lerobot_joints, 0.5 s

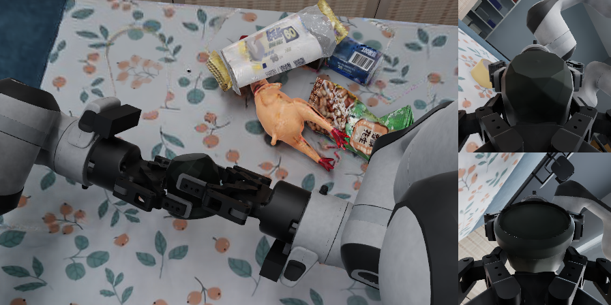R joints 2 16 1 -153 113 94 11, 421 0 179, 35 94 0, -65 24 72, 69. L joints 3 33 -3 -126 -70 84 69, 396 -3 156, -35 -94 0, -65 24 72, 82. Camera 87 -67 886, 47 3 -88, 6 -100 0
{"right_j1.pos": 1.7, "right_j2.pos": 16.2, "right_j3.pos": 1.4, "right_j4.pos": -153.2, "right_j5.pos": 113.0, "right_j6.pos": 94.3, "right_j7.pos": 10.8, "right_grip.pos": 82, "left_j1.pos": 2.8, "left_j2.pos": 33.3, "left_j3.pos": -3.4, "left_j4.pos": -126.0, "left_j5.pos": -70.4, "left_j6.pos": 84.5, "left_j7.pos": 68.8, "left_grip.pos": 96}

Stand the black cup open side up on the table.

{"right_j1.pos": 0.4, "right_j2.pos": 17.9, "right_j3.pos": 2.2, "right_j4.pos": -152.0, "right_j5.pos": 112.3, "right_j6.pos": 94.2, "right_j7.pos": 32.7, "right_grip.pos": 34, "left_j1.pos": 1.9, "left_j2.pos": 31.8, "left_j3.pos": -2.2, "left_j4.pos": -127.2, "left_j5.pos": -70.8, "left_j6.pos": 84.1, "left_j7.pos": 46.3, "left_grip.pos": 49}
